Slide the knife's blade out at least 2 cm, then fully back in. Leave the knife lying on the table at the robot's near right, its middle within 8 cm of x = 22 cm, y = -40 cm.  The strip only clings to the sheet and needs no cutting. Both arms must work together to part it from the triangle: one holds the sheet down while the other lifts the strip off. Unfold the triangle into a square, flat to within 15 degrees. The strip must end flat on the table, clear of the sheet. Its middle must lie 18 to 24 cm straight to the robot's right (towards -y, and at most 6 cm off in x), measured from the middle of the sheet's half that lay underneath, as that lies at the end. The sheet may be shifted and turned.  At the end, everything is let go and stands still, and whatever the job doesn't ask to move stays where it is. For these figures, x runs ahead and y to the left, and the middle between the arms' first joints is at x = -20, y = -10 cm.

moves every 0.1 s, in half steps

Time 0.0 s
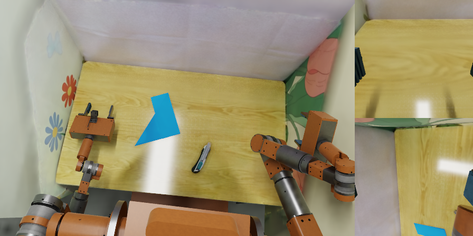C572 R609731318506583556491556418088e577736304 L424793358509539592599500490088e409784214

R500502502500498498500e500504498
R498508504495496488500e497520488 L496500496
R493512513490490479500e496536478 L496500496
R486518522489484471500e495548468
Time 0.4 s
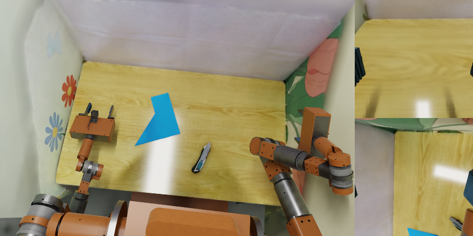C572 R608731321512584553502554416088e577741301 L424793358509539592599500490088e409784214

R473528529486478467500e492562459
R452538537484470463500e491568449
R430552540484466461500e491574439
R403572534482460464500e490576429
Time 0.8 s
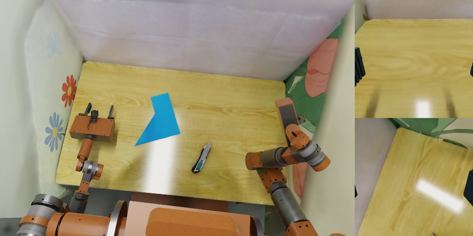C572 R595739330523584549536540415088e575754290 L424793358509539592599500490088e409784214

R380596525479454470500e490574423
R362616507477452476500e491570418
R351632482476452480500e493566414
R344646454472454487500e493560412
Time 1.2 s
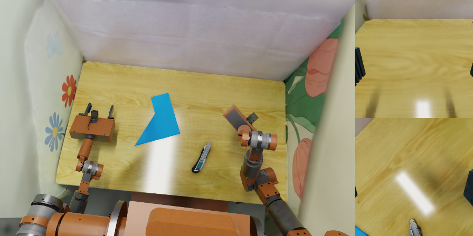C572 R565764331521588543569518430088e573768274 L424793358509539592599500490088e409784214

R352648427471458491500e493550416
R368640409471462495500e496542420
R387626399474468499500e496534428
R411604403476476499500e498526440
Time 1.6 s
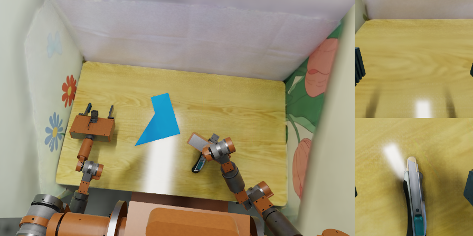C572 R537792312514595529586503449088e572777259 L424793358509539592599500490088e409784214

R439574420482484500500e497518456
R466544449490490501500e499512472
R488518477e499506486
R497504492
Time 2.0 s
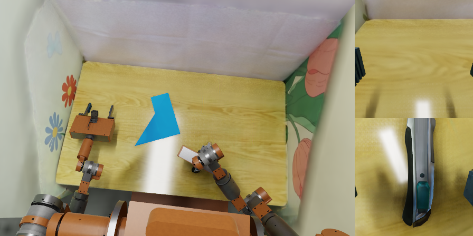C572 R531801303512597523589500454088e572779254 L424793358509539592599500490088e409784214

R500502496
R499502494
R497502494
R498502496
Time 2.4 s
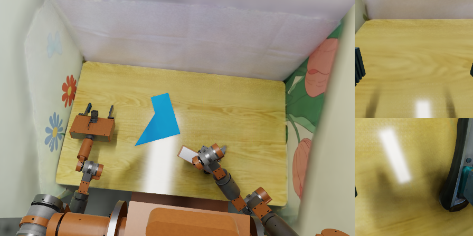C572 R531800303512597523589500454088e572779254 L424793358509539592599500490088e409784214

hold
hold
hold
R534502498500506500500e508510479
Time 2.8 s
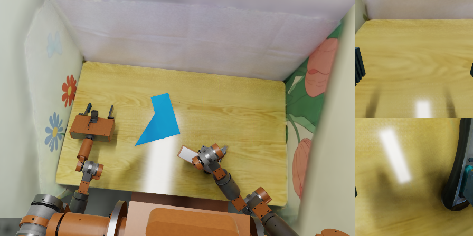C572 R532800304512597523589501454088e572779252 L424793358509539592599500490088e409784214

R608504493500516500500e528524443
R625506485498518500500e533526434
R563504489498510500500e515512466
R510502495
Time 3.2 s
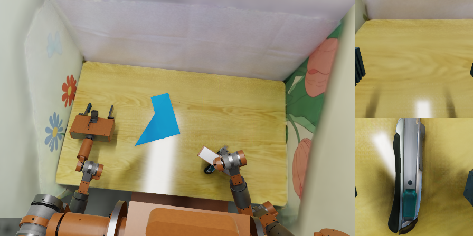C572 R549801301514597521584500445088e577783243 L424793358509539592599500490088e409784214

hold
hold
hold
R503510506500502500483
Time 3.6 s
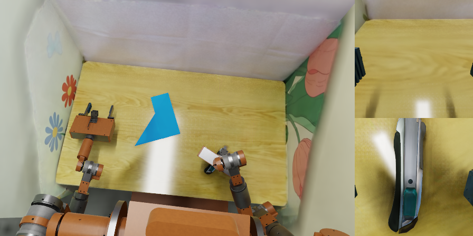C572 R549802301514597521584500446084e577783243 L424793358509539592599500490088e409784214

R503518510500504500483
R501520506500504500482
R500520504500502500489
R500520502500500498494
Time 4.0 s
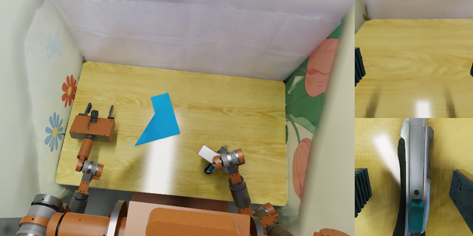C572 R549805304514597522583500444063e577784242 L424793358509539592599500490088e409784214

R500520500
R500520498
R500520498
R500512498
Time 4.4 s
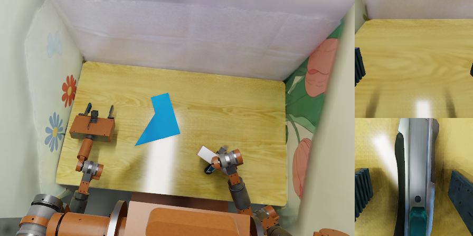C572 R549809304515596522583500444062e578784240 L424793358509539592599500490088e409784214

R500504498500502500462
R500500500500502500462
R500500500500500500472
R500500500500500500484
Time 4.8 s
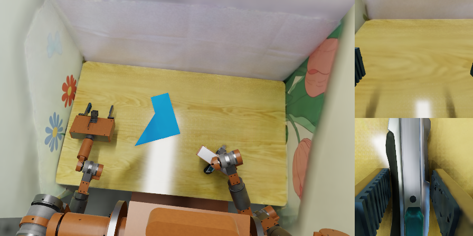C572 R549809304515597522583500444032e578784239 L424793358509539592599500490088e409784214

R500500498500500500492
R500500500500500500492
R500500500500500500492
R500488500
R500478500
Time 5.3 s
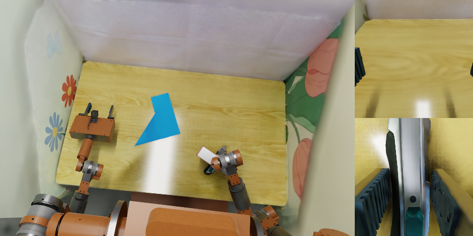C572 R549809302515597521582499443032e578784240 L424793358509539592599500490088e409784214

R498474502
R498474502
R500474500
R500474500
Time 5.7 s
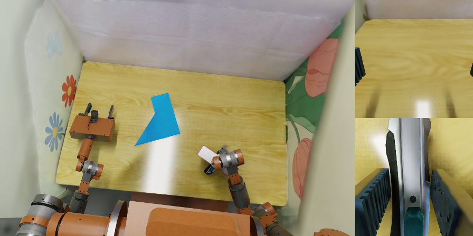C572 R549803302515597521582499443032e576783243 L424793358509539592599500490088e409784214

R500484502
R498496502
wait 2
R502498502e500500502
R507498509498496502490e500500502
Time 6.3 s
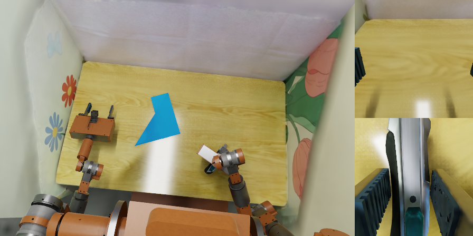C572 R549802303514597521583500444032e576783244 L424793358509539592599500490088e409784214

R514498519498492502490e500500502
R525498526498490502490e500498502
R532498533498486502490e498498502
R538498538498486502490e498498504
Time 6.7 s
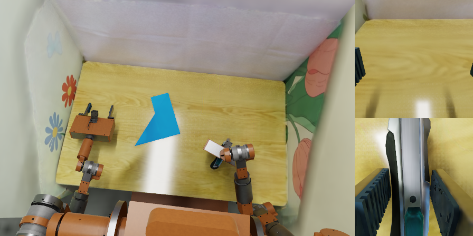C572 R555801309511597521588501453032e575782245 L424793358509539592599500490088e409784214

R546498539500484502490e501498506
R555500540500482502490e500498504
R559502540500482502490e499496506
R564504537500482502490e501496506
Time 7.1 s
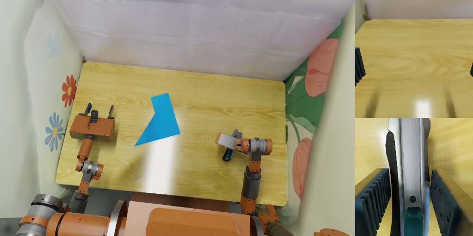C572 R567801319506597523594502466032e575782246 L424793358509539592599500490088e409784214

R570506533500482500490e501496508
R571506529502484500490e501498508
R569508525502484500490e503498506
R568510519500484498490e503498508
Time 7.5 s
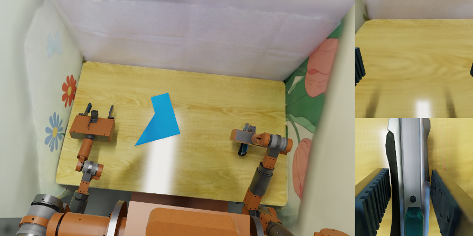C572 R582802325503597524598502480032e575781248 L424793358509539592599500490088e409784214

R562510514500486498490e501498506
R553508508502488498490e500498504
R545508505502492498490e502500502
R534508502500494500490e502500502
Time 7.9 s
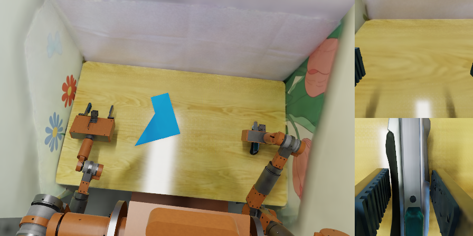C572 R593804327502597525599501488032e576781249 L424793358509539592599500490088e409784214

R520504502e500500502
R506502501e500500500
hold
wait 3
R502506500
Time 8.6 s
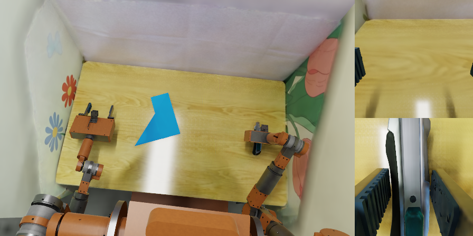C572 R595805327502597525599501489032e576781249 L424793358509539592599500490088e409784214

R502514498
R502516498
R502516498
R500516498
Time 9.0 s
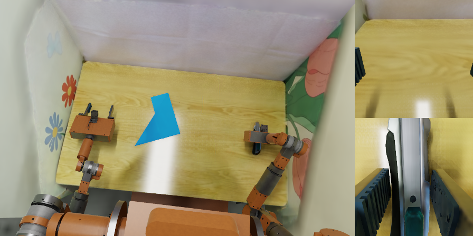C572 R595807327502597526599501489032e576781247 L424793358509539592599500490088e409784214

R500516498
R500510498500500500523
R502502500500500500523
R500500500500500500515
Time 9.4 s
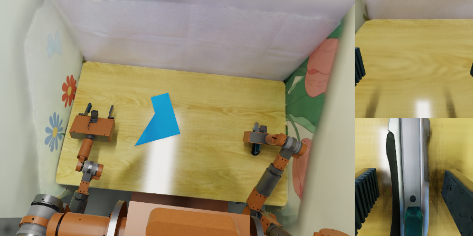C572 R595809327502597526599501489053e576781246 L424793358509539592599500490088e409784214

hold
hold
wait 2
R500488500
R500478500
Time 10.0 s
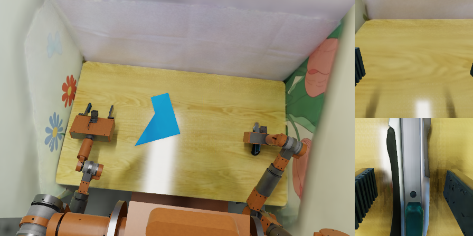C572 R595808326502597525599501489054e576781245 L424793358509539592599500490088e409784214

R500482496508500499500
R499488490516500498500
R498496484514500499500
R501496486512500497500
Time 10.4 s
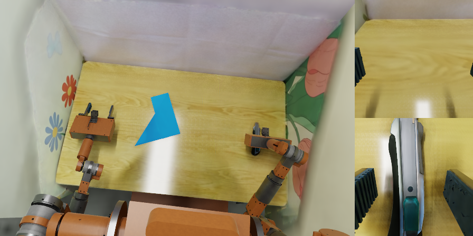C572 R596805326504594535599500489054e575782240 L424793358509539592599500490088e409784214

R499496488510500499500
R499496488510500499500
R499498490510500499500
R499498490508500499500
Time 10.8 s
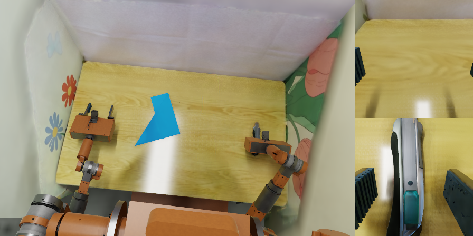C572 R595804324504590543599500489054e574783232 L424793358509539592599500490088e409784214

R499498492508500499500
R499498492508500499500
R499498492506500499500
R499498494506500499500
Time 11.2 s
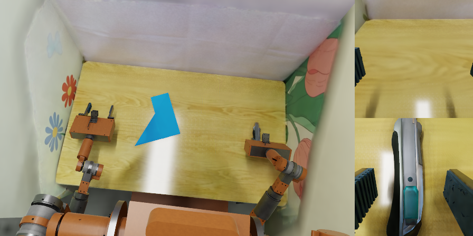C572 R595803322505588548599500489054e573784226 L424793358509539592599500490088e409784214

R499498494
R499500494504500500500
R500490498
R500484498
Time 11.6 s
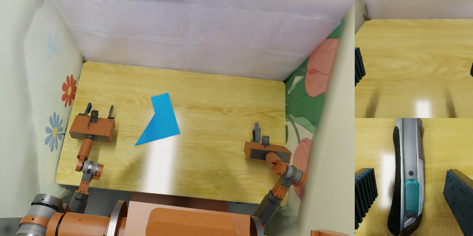C572 R595802321505587549599501489054e573784223 L424793358509539592599500490088e409784214

R500490500
R500496500
hold
hold
hold
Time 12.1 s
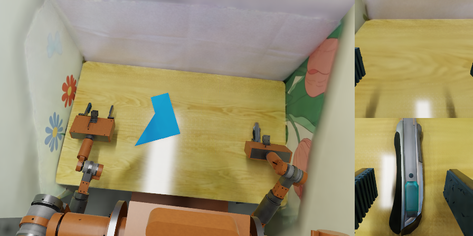C572 R595801321505587550599501489054e573784224 L424793358509539592599500490088e409784214

R500504498500498500460
R501508494500498500460
R503510492500498500460
R501512492498498500468
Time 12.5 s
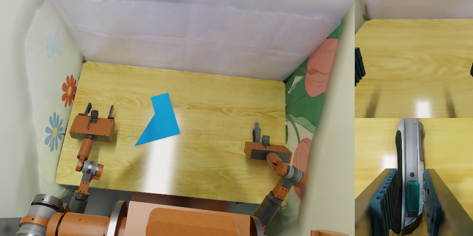C572 R595802321504586550600501490013e573784223 L424793358509539592599500490088e409784214

R501512492498498498480
R501510494500498500493
R501512492
R503512492500498500500
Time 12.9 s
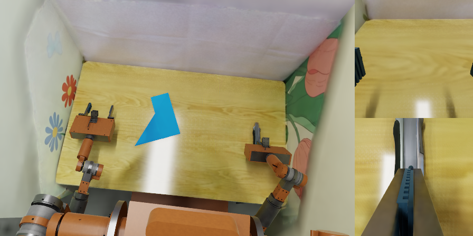C572 R595804319503586550600501491000e574784220 L424793358509539592599500490088e409784214

R501512494
R502514498
R500514500
R500514500
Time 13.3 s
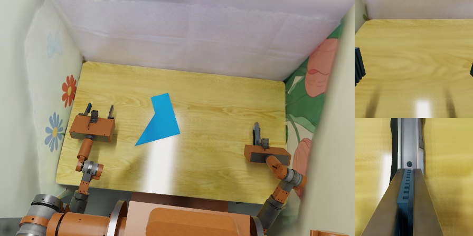C572 R595806319503586551600501492000e574784218 L424793358509539592599500490088e409784214

R501510506
R501504510
R501504510
R501504508
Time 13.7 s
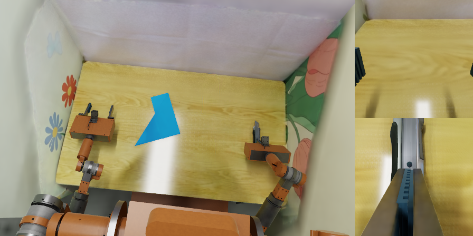C572 R595806322503585552600501492000e574784220 L424793358509539592599500490088e409784214

R499504506
R499504506
R501504506
R501504506
